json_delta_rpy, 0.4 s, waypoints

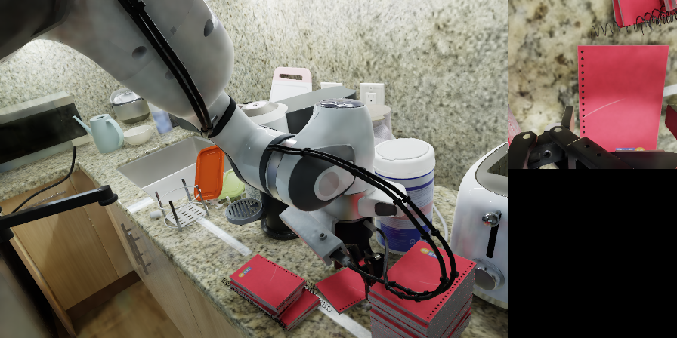R 661 -20 8, -2 0 -100, 25 97 0, 88. Camera 302 -333 498, 48 76 -43, 77 -60 -20

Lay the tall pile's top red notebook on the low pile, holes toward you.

{"arm": {"position": {"x": -0.7, "y": 0.7, "z": -1.1}, "rotation": {"roll": -0.4, "pitch": -0.9, "yaw": 0.0}, "grip": 0.97}}
